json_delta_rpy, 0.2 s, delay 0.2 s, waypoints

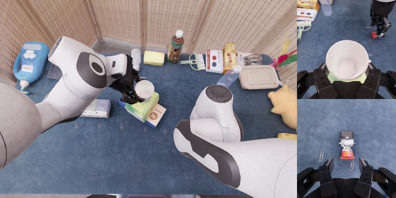R 411 -171 71, -17 -5 -98, -31 95 1, 52. L 531 66 204, 5 -65 -76, -99 -10 2, 65. Camera 261 20 819, 36 2 -93, 11 -99 2

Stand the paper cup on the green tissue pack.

{"right": {"position": {"x": 0.2, "y": 0.4, "z": -1.0}, "rotation": {"roll": -0.1, "pitch": -0.2, "yaw": -0.1}}, "left": {"position": {"x": -11.1, "y": 6.9, "z": 1.3}, "rotation": {"roll": 0.6, "pitch": -1.1, "yaw": -0.5}, "grip": 0.76}}
